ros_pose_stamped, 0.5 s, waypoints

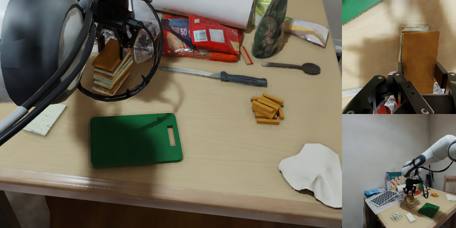R 754 -62 100, 0 0 -100, 28 96 0, 48. Camera 22 -199 743, 66 -1 -75, 7 -99 8
pose: {position: {x: 0.7545, y: -0.0616, z: 0.0998}, orientation: {x: -0.142, y: -0.990, z: 0.001, w: 0.001}}
gripper: {position: 0.0480}

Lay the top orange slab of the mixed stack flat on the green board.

pose: {position: {x: 0.7535, y: -0.0612, z: 0.1117}, orientation: {x: -0.143, y: -0.990, z: 0.001, w: 0.002}}
gripper: {position: 0.0329}
